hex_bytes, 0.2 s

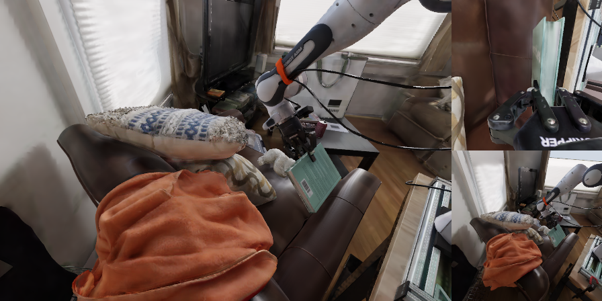R 335 430 569, 54 65 -54, 46 -76 -46, 26. Camera 717, 4 58 81, 100 -7 0

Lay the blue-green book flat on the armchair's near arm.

8A282592D6387E981FFFF
